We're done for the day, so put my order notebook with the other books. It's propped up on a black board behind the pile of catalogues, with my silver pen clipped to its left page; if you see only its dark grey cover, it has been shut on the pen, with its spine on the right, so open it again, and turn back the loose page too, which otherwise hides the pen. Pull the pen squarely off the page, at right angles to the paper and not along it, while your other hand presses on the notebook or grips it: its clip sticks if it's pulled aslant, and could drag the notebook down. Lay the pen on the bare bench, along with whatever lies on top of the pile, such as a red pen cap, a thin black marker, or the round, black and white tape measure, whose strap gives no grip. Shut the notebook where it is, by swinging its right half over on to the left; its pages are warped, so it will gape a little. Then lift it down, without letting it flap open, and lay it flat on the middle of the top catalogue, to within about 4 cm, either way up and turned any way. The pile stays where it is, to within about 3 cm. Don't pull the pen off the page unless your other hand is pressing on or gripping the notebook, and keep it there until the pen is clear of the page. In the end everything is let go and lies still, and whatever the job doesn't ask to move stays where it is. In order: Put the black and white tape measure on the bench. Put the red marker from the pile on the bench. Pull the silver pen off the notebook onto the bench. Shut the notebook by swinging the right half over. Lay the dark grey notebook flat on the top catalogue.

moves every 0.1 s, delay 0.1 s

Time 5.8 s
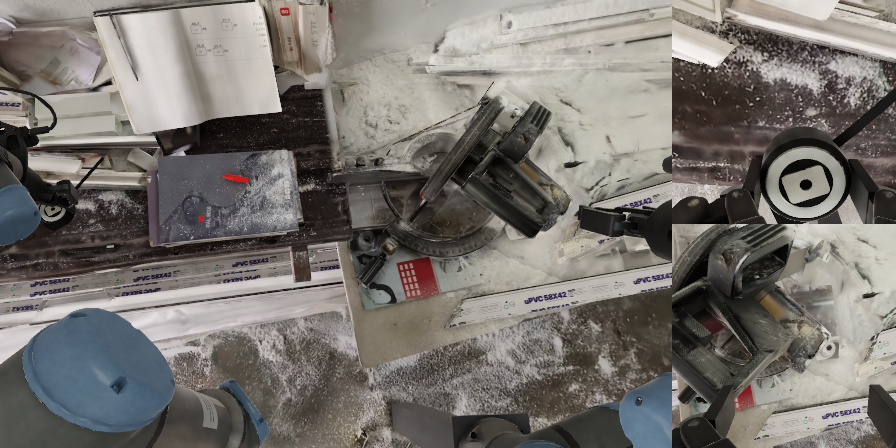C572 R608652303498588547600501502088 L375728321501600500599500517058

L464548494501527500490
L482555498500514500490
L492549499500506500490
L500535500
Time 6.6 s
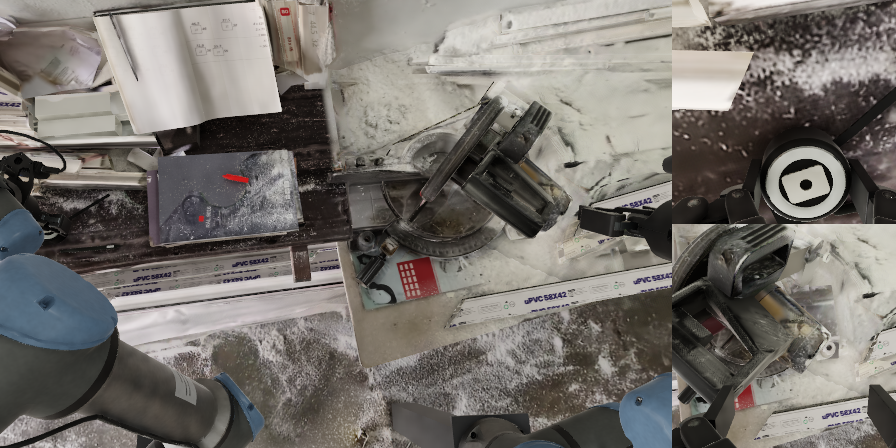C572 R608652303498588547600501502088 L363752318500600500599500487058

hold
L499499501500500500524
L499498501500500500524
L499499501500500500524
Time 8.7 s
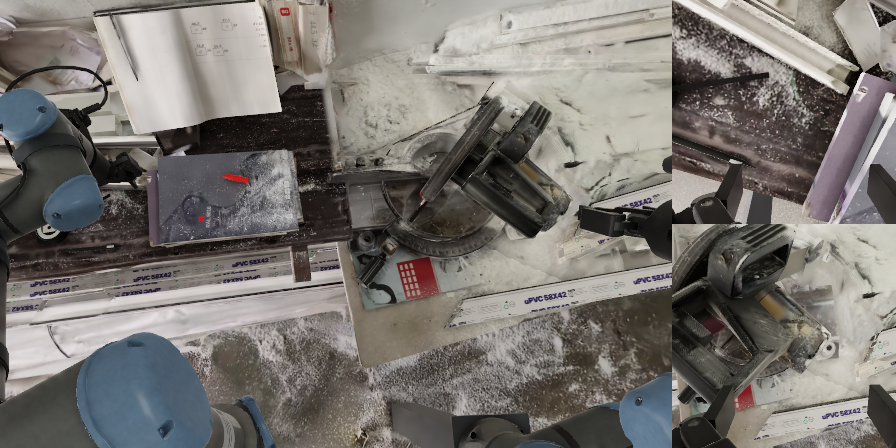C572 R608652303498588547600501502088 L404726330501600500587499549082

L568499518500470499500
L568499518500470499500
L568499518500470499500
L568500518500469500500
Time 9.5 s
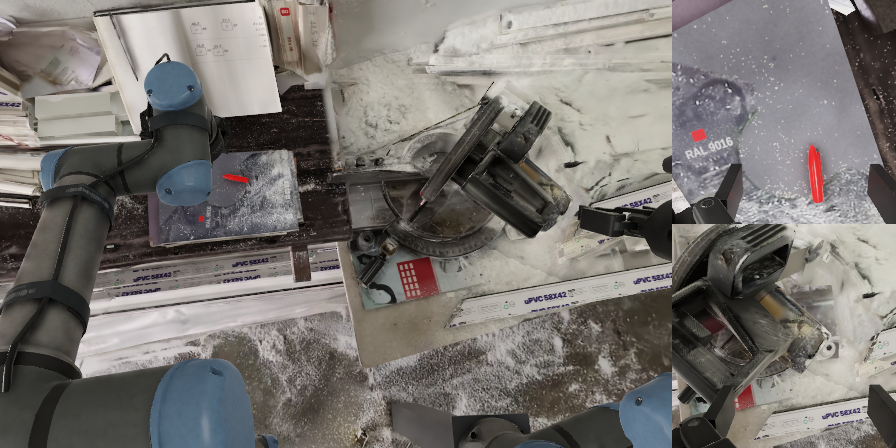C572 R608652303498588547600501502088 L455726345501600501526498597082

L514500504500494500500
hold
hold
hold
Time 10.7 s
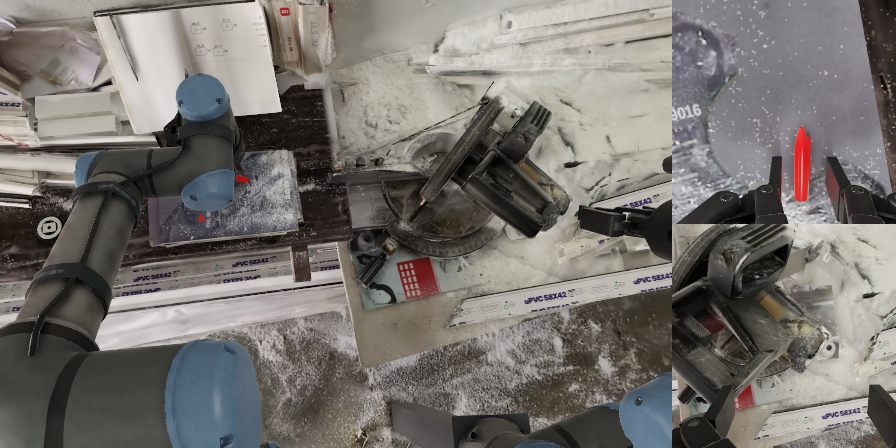C572 R608652303498588547600501502088 L461735346501600501517499599031

L500505500
hold
hold
hold
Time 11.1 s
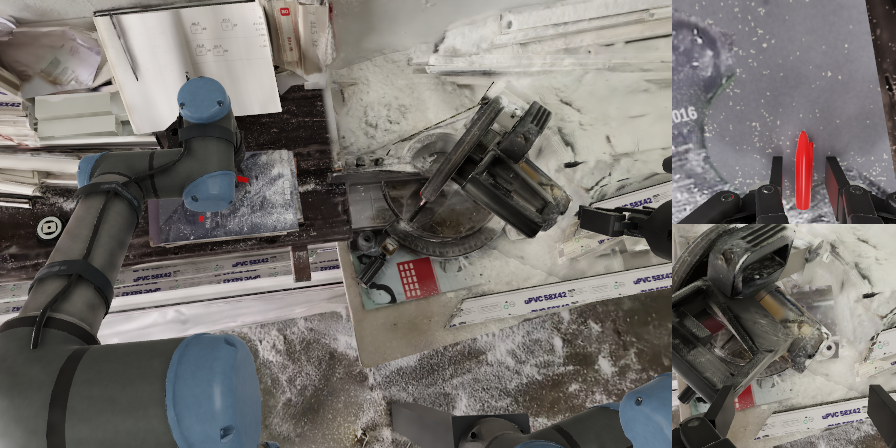C572 R608652303498588547600501502088 L461737346501600501517499599030

hold
L500500500500500500470
L500500499500500500470
L500500499500500500471
L500500500500500500487
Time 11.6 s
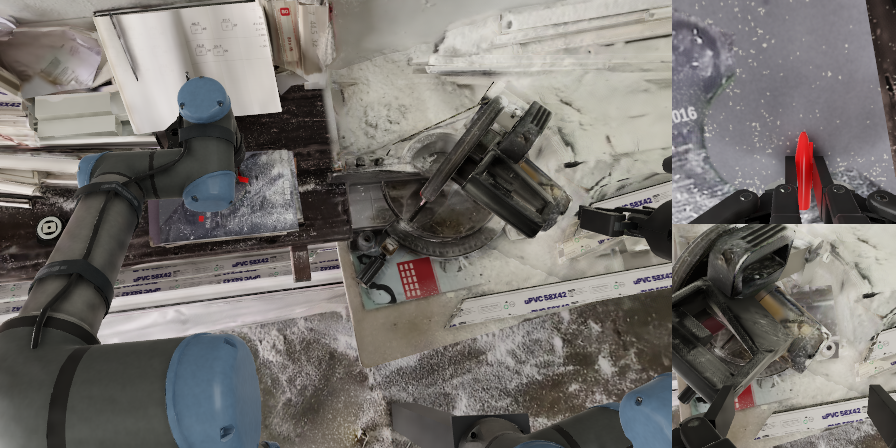C572 R608652303498588547600501502088 L461737346501600501517499599011

L500500500500500500492
L500499500500500500492
L498485499500500500492
L496470498
L473465493500506500492
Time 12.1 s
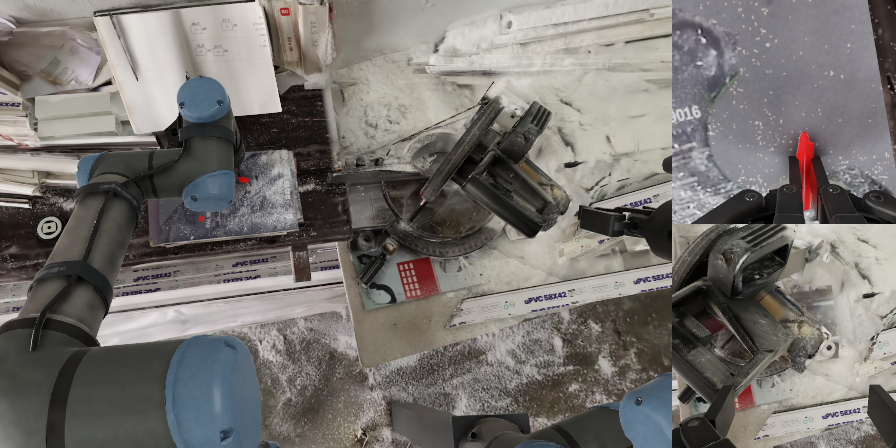C572 R608652303498588547600501502088 L461735346501600501517499599009

L452472487500511500492
L434487481500515500492
L433495479500514501492
L431501478500515501492
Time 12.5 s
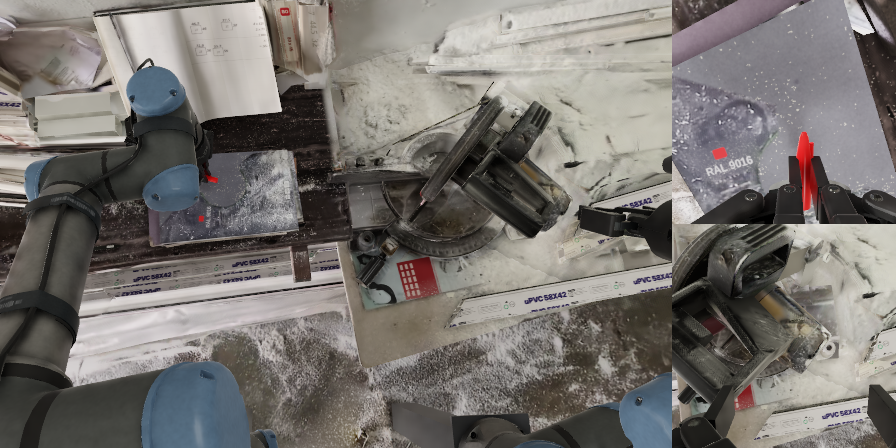C572 R608652303498588547600501502088 L444726340501600500530499596009

L430501479500515501492
L430502479500515500492
L431502479500515500492
L433510479500514500492
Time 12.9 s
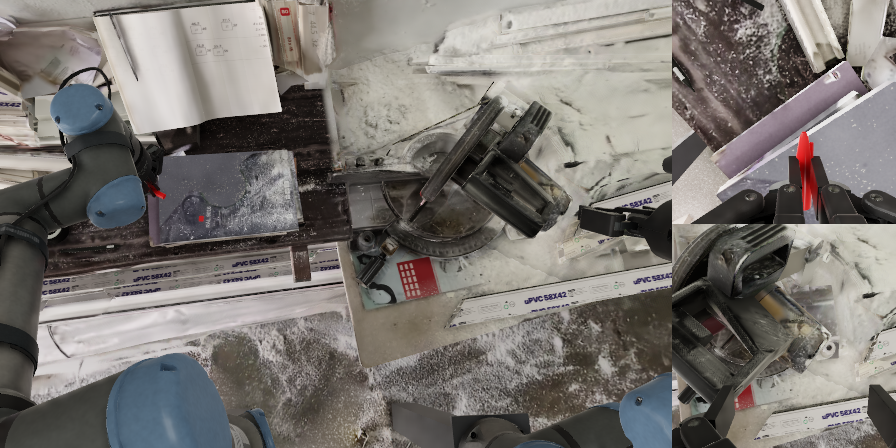C572 R608652303498588547600501502088 L419727332500600500547500588009

L435518480500514500492
L453541486500510500492
L471556491500507500492
L491559496
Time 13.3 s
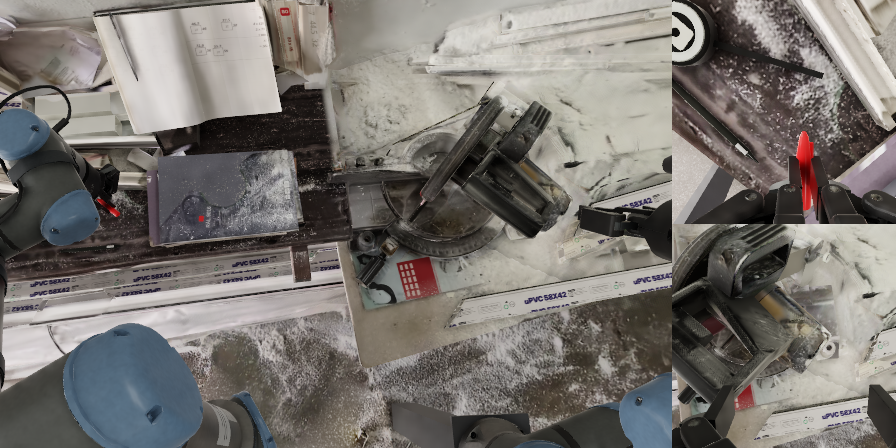C572 R608652303498588547600501502088 L398736326500600500560500580009

L496548498
L500533500
L500525500
L500512500
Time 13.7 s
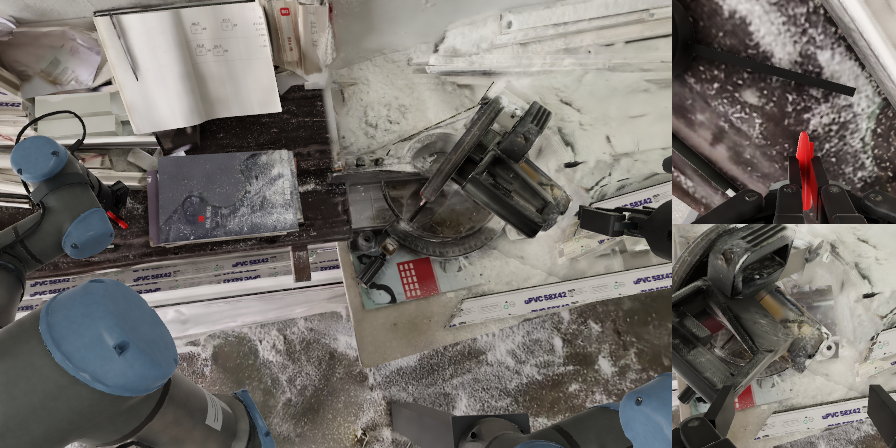C572 R608652303498588547600501502088 L397752325500600500561500579009

L500506500
hold
hold
L500500500500500500518
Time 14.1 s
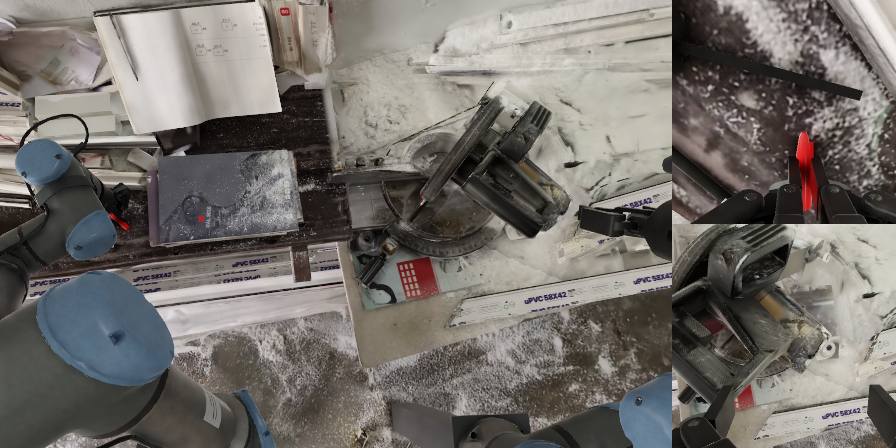C572 R608652303498588547600501502088 L397754325500600500561500579009

L500499500500500500518
L500499500500500500518
L500499500500500500509
hold
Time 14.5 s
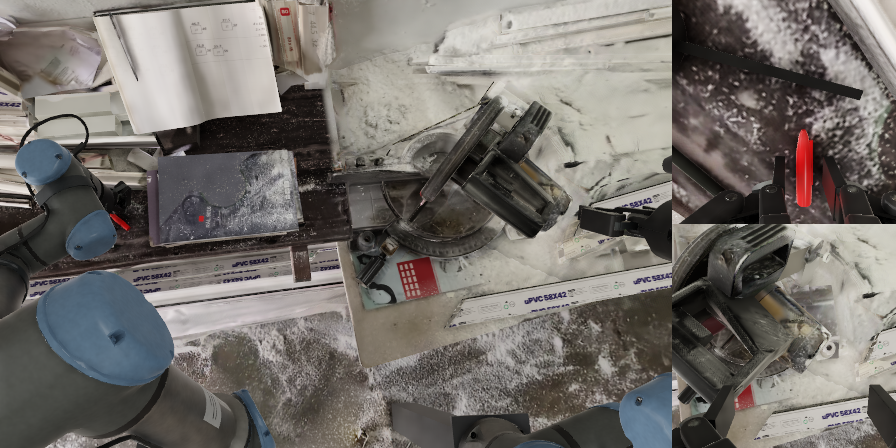C572 R608652303498588547600501502088 L397754325500600500561500579027

hold
R481501508499506505460 L500483500
R462501517498511509460 L500468500
R440501527497517514460 L500445504501501501500
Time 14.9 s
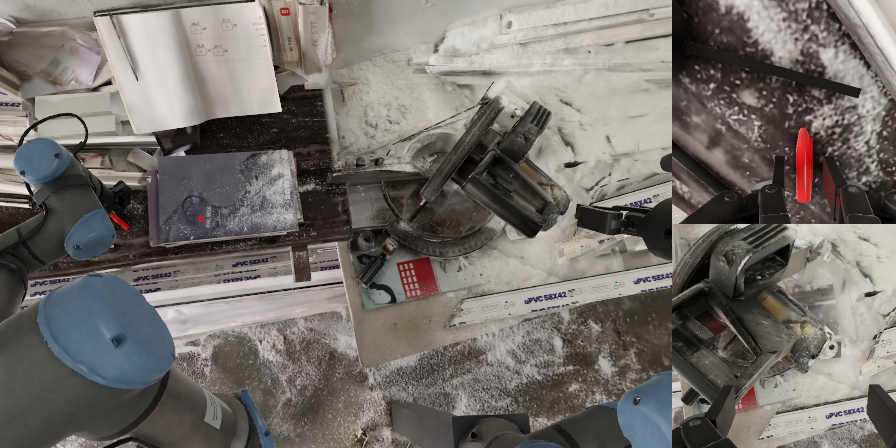C572 R607652304497588547600503501087 L397753325500600500561500579027

R434501529497519515460 L500435507503502501500
R429502531497521517460 L501428516508505501500
R430502531497521517460 L502430522511508501500
R430501532497521517468 L503436535516512503500
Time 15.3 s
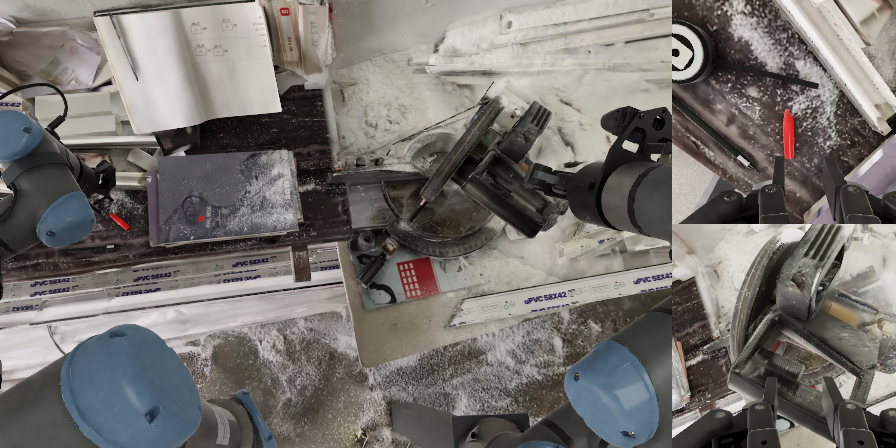C572 R580653315490589544594523474024 L397728328499600506564496576027

R430501531497521517484 L504439542520515504500
R429502531497521517493 L506447553525519504500
R429502531497521517500 L506451558528521504500
R429504531496522517500 L505459564530522504500
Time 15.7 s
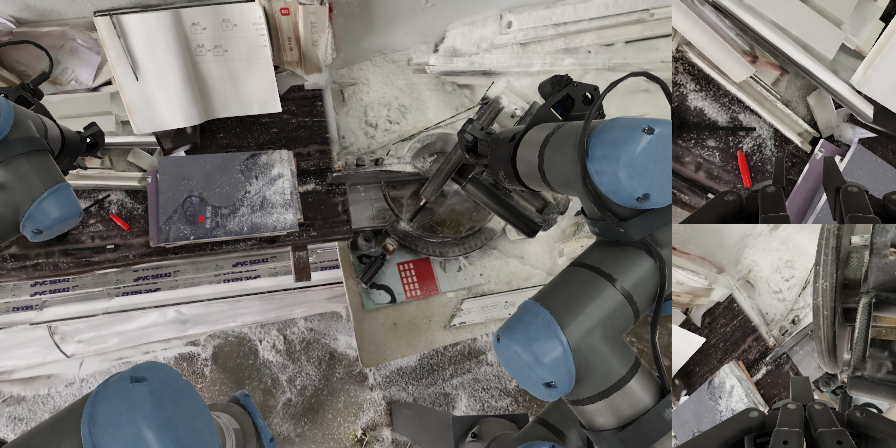C572 R555654326483588544577540450001 L398707344499595532579481559027

R430505530496522518500 L506463565532523505500
R430508530496523519500 L506468568531523505500
R429509530496523520500 L508471568530523505500
R429513529495524520500 L509489570524518503500
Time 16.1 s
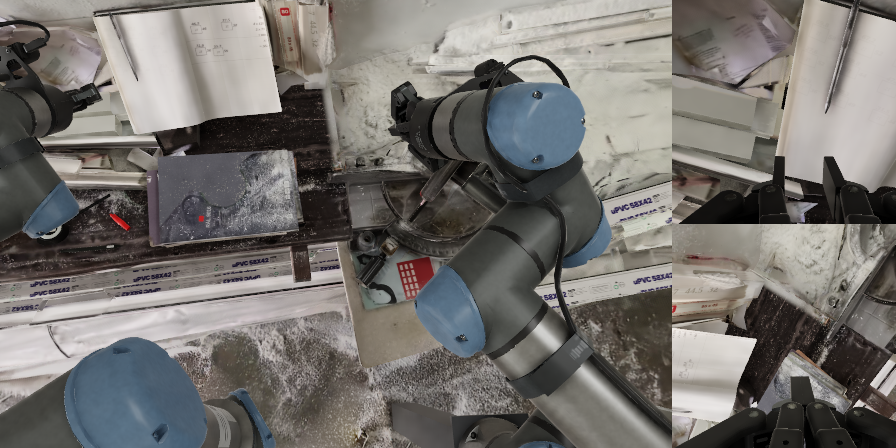C572 R529656336476586545549551429001 L400693369507575565592471524027

R430515529495524521500 L511504570519514502500
R431519528494525522500 L511520558510507501500
R431521528494526523500 L511524544504504501500
R432524526493527524500 L506517522
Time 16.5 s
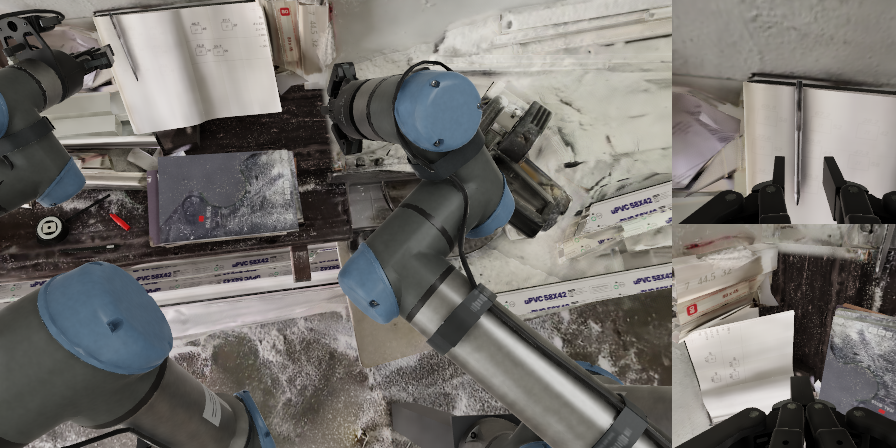C572 R504662346467581548510554416001 L403694392516560578596471503027

R432526526494528524500 L503508510
R434530525493528525500
R434533524493529526500
R436536523492529527500
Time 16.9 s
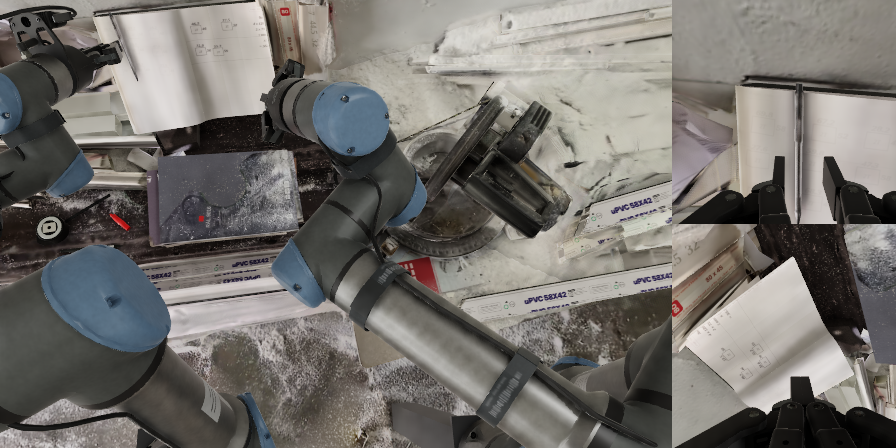C572 R479672355461575554465542416001 L404697395517560578596471502027

R436537522493529528500
R437537523493529528500
R437538522493529528500
R439538525493527525500
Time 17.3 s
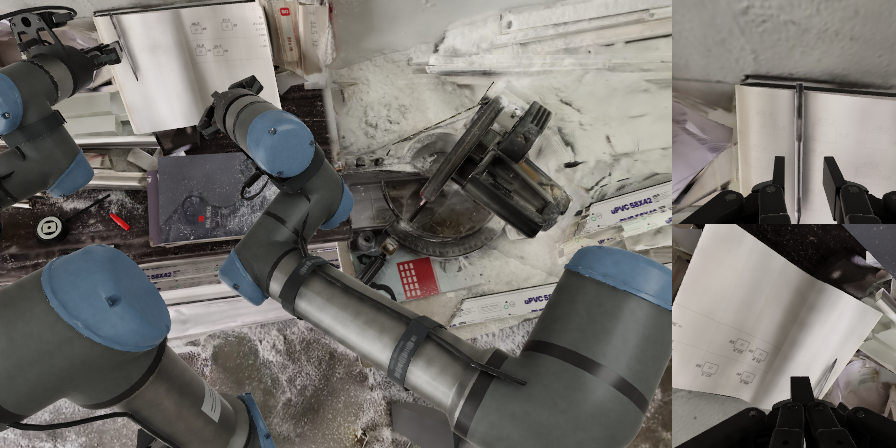C572 R456685363458566562426515434001 L404697396517560578596471502027

R440540526493525523500
R445542532495518517500
R448544535496513512500
R460539534499506505500
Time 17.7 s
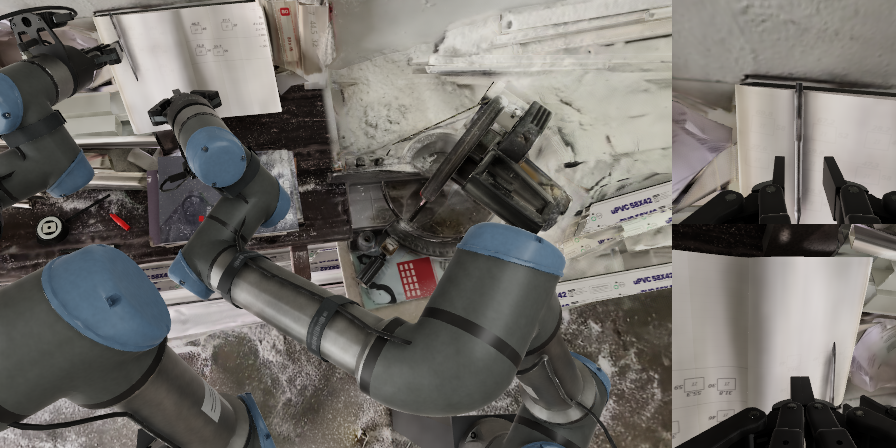C572 R435699373460560569410489458001 L404697396517560578596471502027

R469532530499503502500
R485519517
R493509508
hold
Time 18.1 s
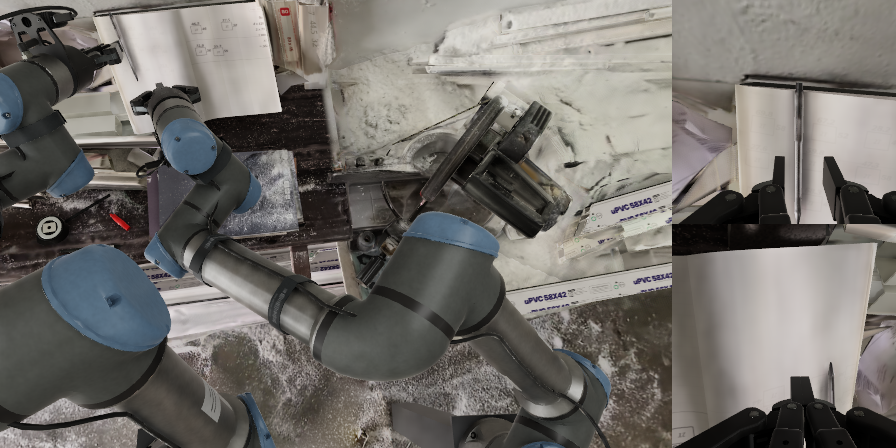C572 R425709382461560570409485461001 L404697396517560578596471502027

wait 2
R500504503 L501506507
R499507506 L502513514
R498509508 L503516518
R498508508 L503515517499499500500
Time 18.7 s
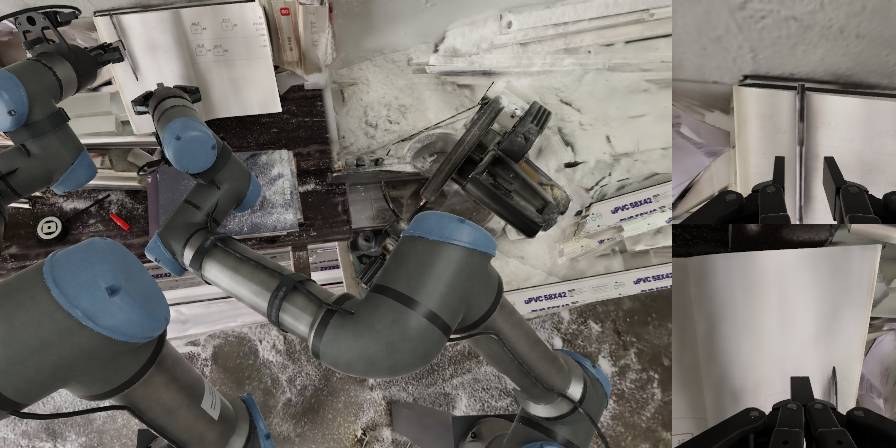C572 R425711383461560570409485461001 L404700399517560578596471502027

R498508508 L503511514
R498508508499499501500 L502510512
R499506505 L501505506
R500503502 L500502503
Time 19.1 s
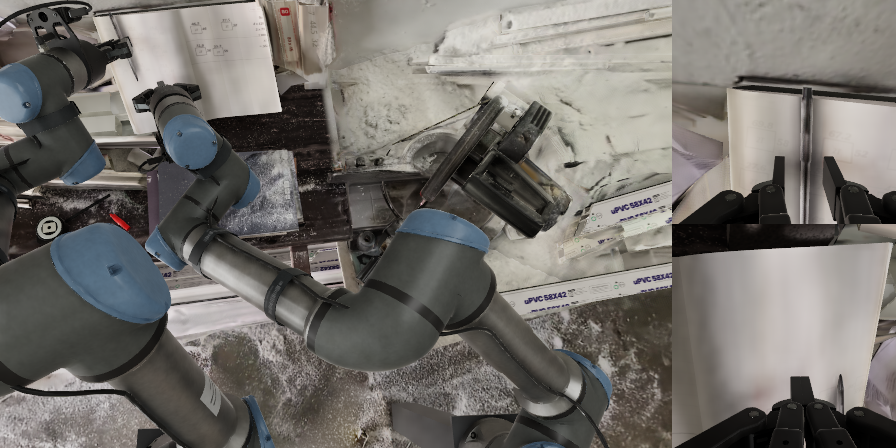C572 R424714386460560569409485461001 L405704404516561578596471503027

hold
hold
hold
R500502502 L500500500500500500473
R499504504 L500500500500500500473
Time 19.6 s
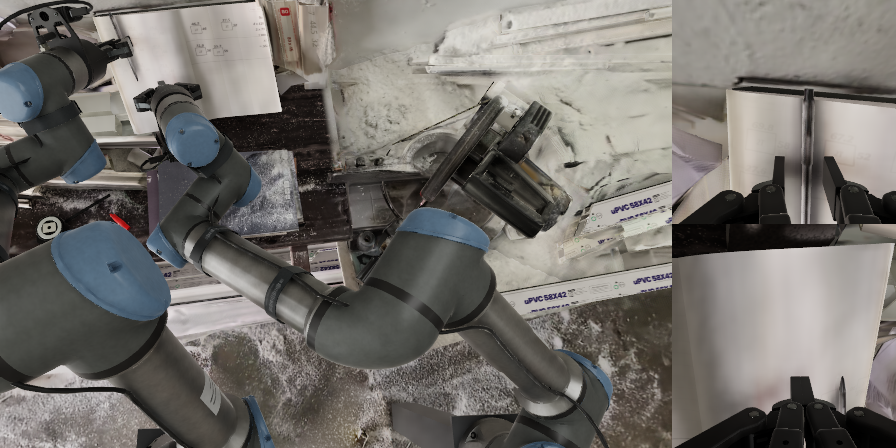C572 R424714387460560569409484461001 L405705404516561578596471503027

R499504505 L500500500500500500473
R499503504 L500500500500500500490
R501503503 L500500500500500500495
R501503503 L500500500500500500495
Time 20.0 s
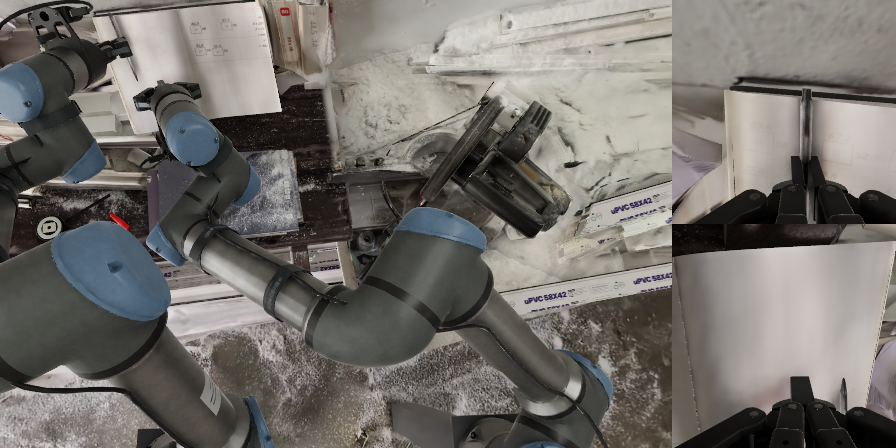C572 R423715387459560569410484460000 L405705404516561578596471503006

R502503503 L500500500500500500495
R502503503
R502503502
R502503502
R502503502
R502503502
R502503502
R502503502
R502503502
R502503502
R502503502
R502503502
R502503502
R502503502 L500496495
R502503502 L500492491
R502503502 L500486483
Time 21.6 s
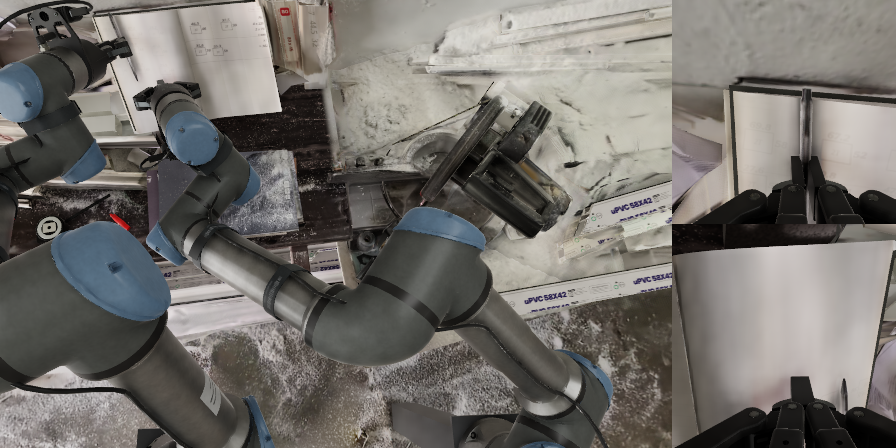C572 R423715388459560569410484460000 L405704403516561578596471503006

R502503502 L499482480
R502503502 L498475472
R502503502 L498470468
R503497495 L498470467
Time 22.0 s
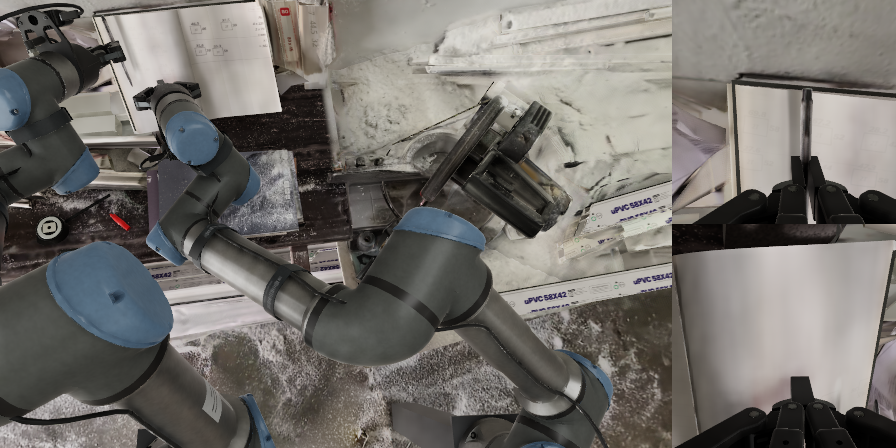C572 R423715388459560569410484460000 L405697395516561577596471503006

R504491489 L498472470
R504492490 L498484482
R500494495 L499492492
R499498499
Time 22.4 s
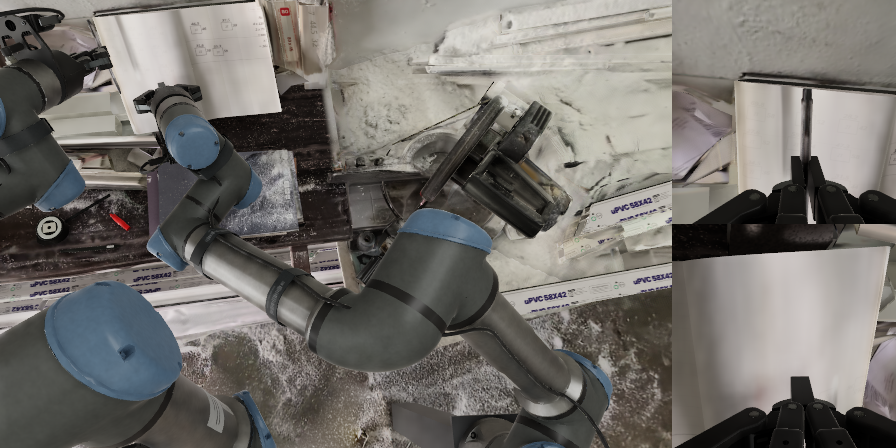C572 R424713385460560569409484461000 L405689386516561578596471503006

hold
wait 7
R510492492500500500540 L487508485495497500495
R520484484500500500540 L474516471490493499495
R535478479498497500540 L460523456484489498495
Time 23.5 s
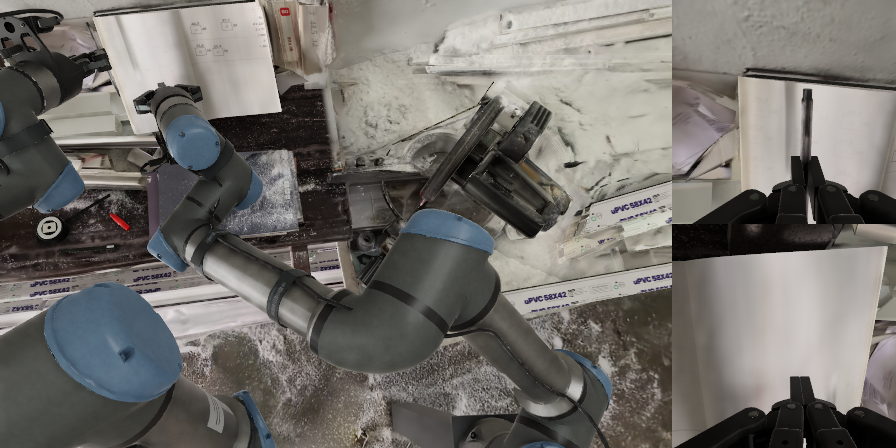C572 R426711384460560569409484461008 L403690384515564576595471506006

R540478481496494501540 L456525453482487497495
R548483490492489502535 L453526449481486497495
R550488498489486503522 L454527449481486498495
R554493505487483503509 L454527448482487498495
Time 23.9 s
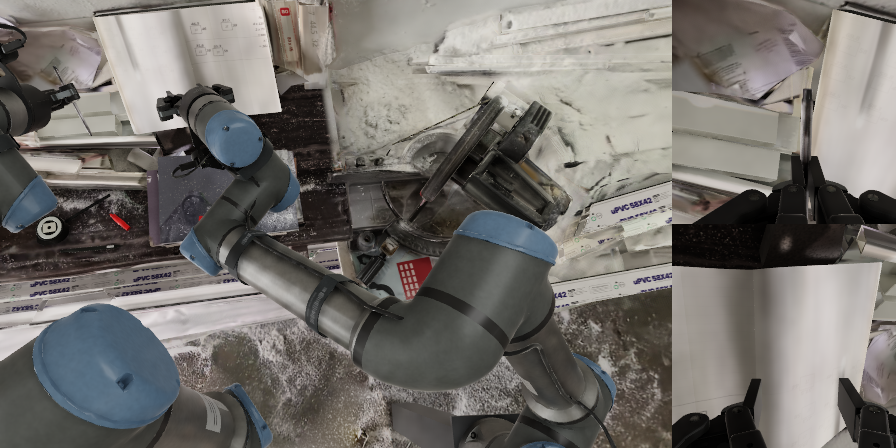C572 R440704378453564561414480454058 L387700366506579561592471528006

R553496505486482502500 L454527449481487498495
R554496506486482503500 L454526448481487497495
R553496506486482503500 L454525450481486497495
R552497509486482504500 L454526449482486497495
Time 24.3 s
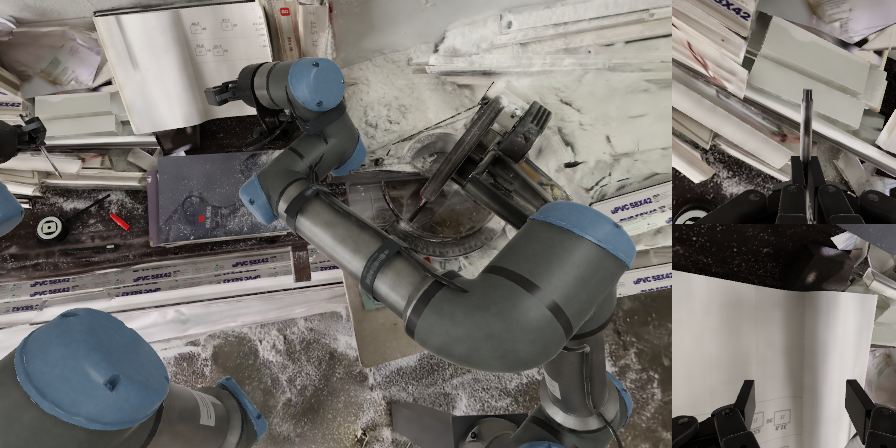C572 R460703380440571537426468440063 L371710347500591541585478549006

R552499510487481503500 L454527450482486498495
R545512517488484503500 L454528449481487498495
R539524523490487502500 L454528450481487498495
R522534527494493501500 L457536453483488497495
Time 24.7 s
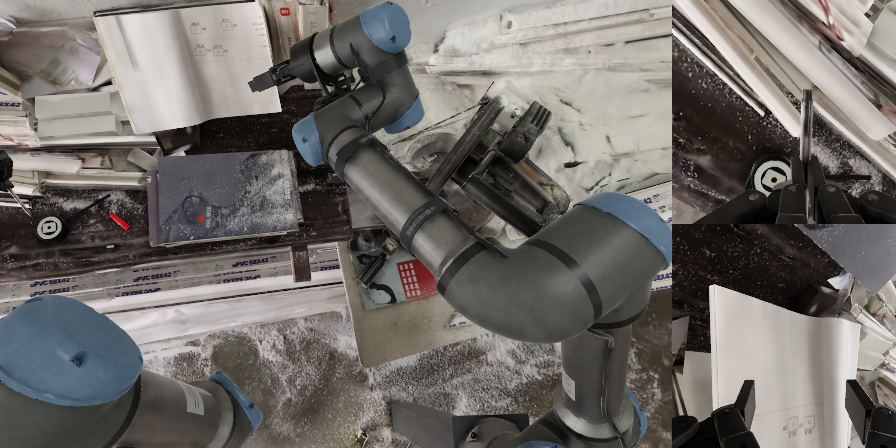C572 R477703384432572511442455432063 L355719328498598519574489566006

R512535526497496500500 L461542457484488497495
R503525516 L473555471489492498495
R502511508 L483562482493495499495
R501502500 L494559494
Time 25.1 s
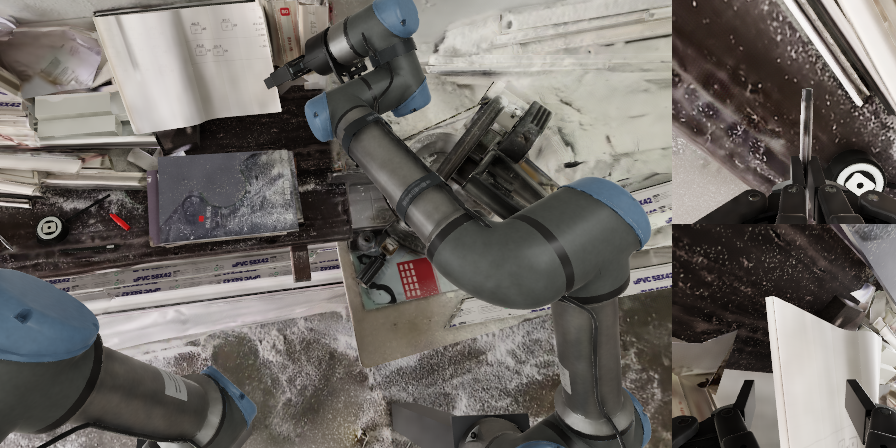C572 R481713392431572504446452431063 L343736314500600501565499576006

L498549497
L500533500
L501525500
L500512500
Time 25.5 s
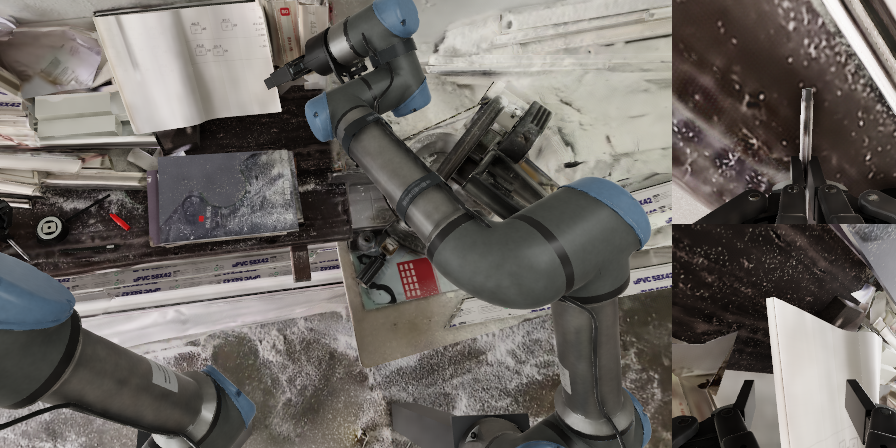C572 R481713392431572504445452431063 L342752313500600500564500577006

L500506500
hold
hold
L500500500500500500522
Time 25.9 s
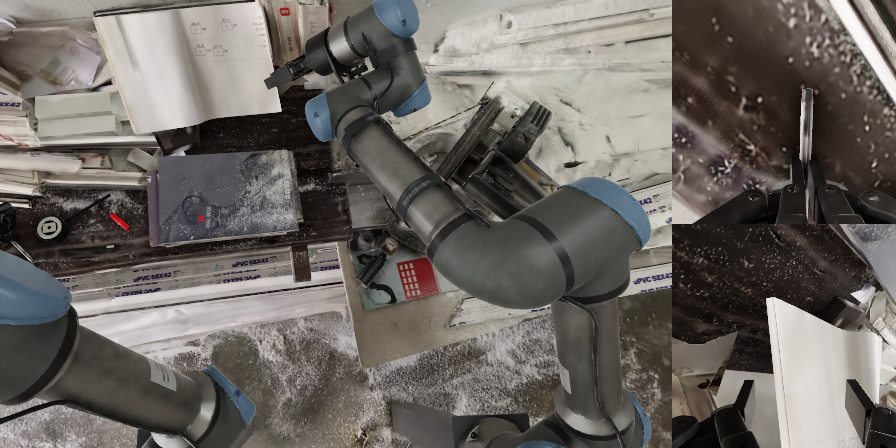C572 R482713392431572504446452431063 L342754313500600500564500577006

L500499500500500500522
L500491500500500500522
L500482500500500500510
L499467501
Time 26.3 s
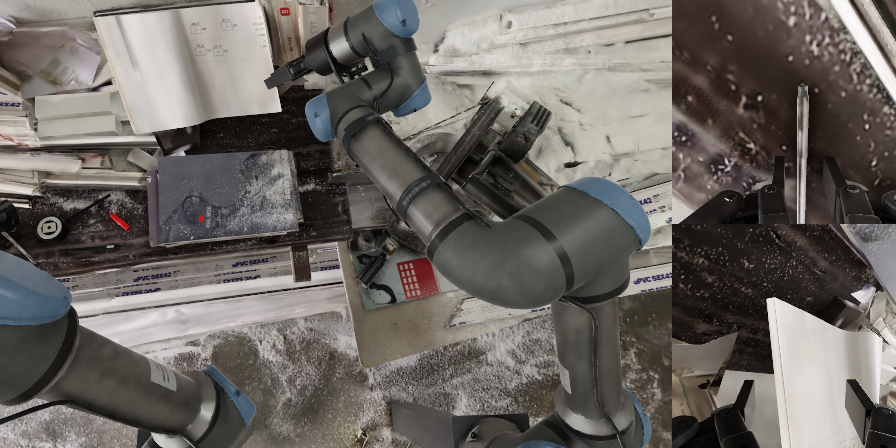C572 R482714392431572504445452431063 L342753313501600499564500577028

L499459501
L499470501
L500487500
hold
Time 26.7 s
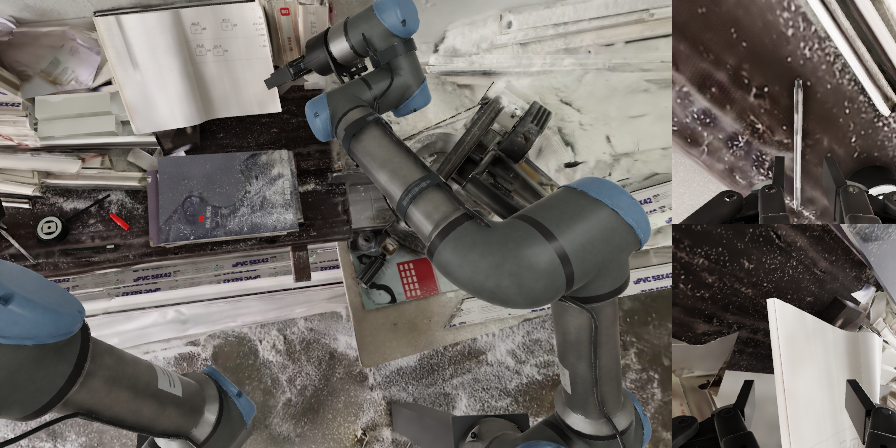C572 R482714392431572504445452431063 L342742313500600500564500577028

hold
R490508500501501500500 L500499500500500500540
R480516500501501499500 L500499500500500500540
R472524501 L500499500500500500540
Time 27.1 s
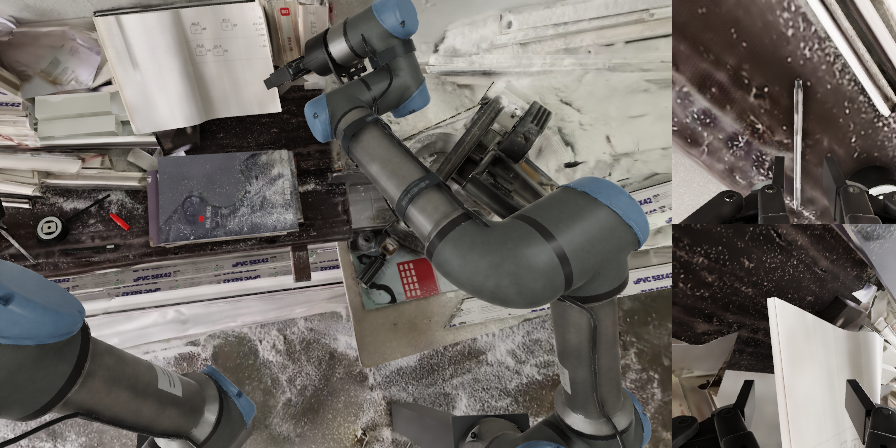C572 R480715392431572505445453431063 L342742313500600500564500577034

R472524502 L500499500500500500540
R480509494 L500499500500500500534
R487495483 L500500500500500500520
R494476468 L500500500500500501508
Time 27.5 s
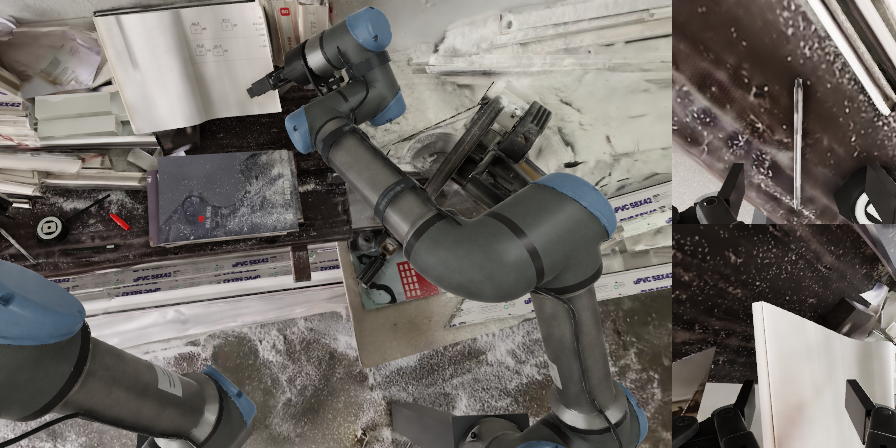C572 R472722391432573505444453431063 L342742313501600500564500577084

R494465460500501500500
R489460455501503499500
R483462456502504498500
R473467459504509494500
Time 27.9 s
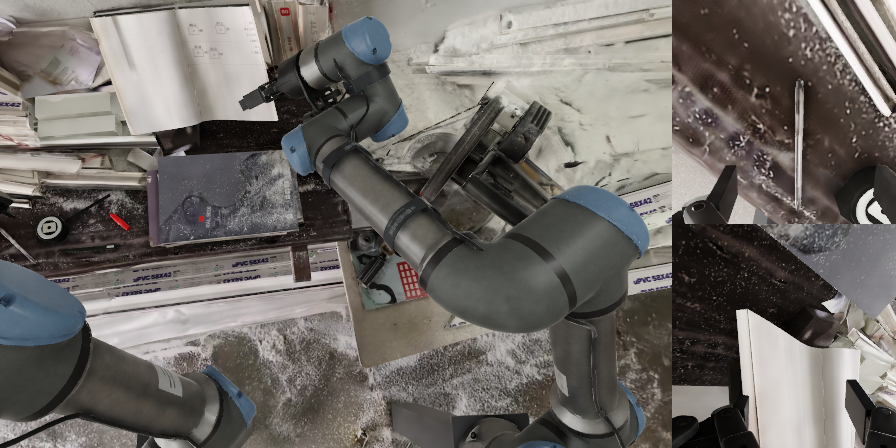C572 R469711377433574507442454432063 L341742313500600500564501577088

R468470461505514491500
R458477467507522486500 L501488500
R454481472509525484500 L500475501
R448490481511527482500 L505456506504502499500
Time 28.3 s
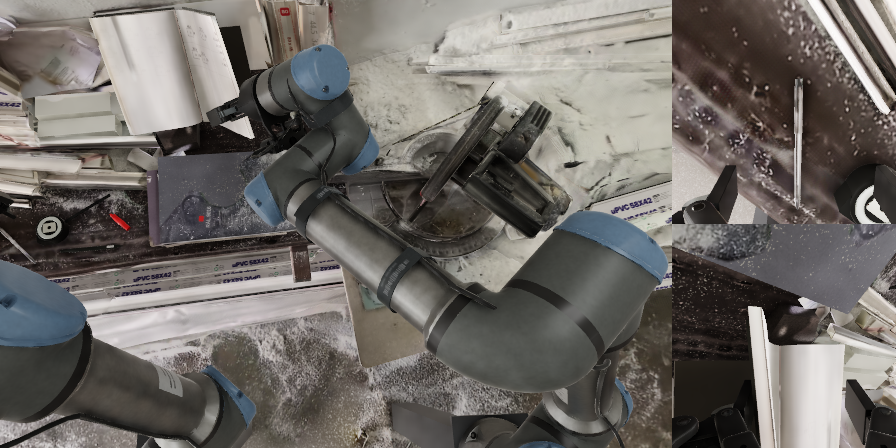C572 R457703364446581524425467443063 L342740313500600499564501577088

R446493487511526483500 L509447511507504498500
R445505500509521486500 L522448521514510497500
R447515508507517489500 L530456528518514496500
R448522516505510492500 L541470536523519495500
